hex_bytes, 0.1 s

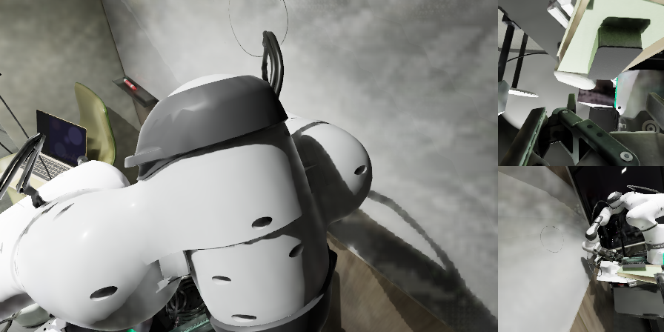R -170 597 449, -78 51 -38, 51 16 -84, 80. Camera 757, 0 70 72, 100 0 0

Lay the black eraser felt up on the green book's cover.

80A80080D800800800189
